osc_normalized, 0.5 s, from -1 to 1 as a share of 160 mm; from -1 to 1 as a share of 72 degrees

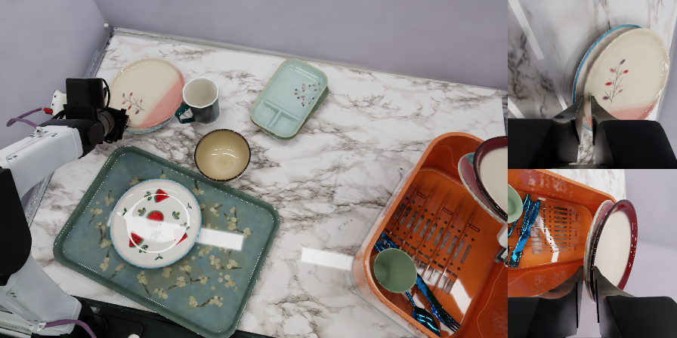R 292 -363 303, 62 30 -72, 78 -22 58, 16. L 470 407 29, 54 35 -77, 84 -18 51, 10. Camera 141 -10 751, 35 8 -93, 21 -98 -1

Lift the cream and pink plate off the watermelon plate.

[0.003, -0.004, -0.004, 0.001, 0.002, -0.002, 1.00, 0.002, -0.001, -0.001, 0.000, 0.003, -0.001, 1.00]
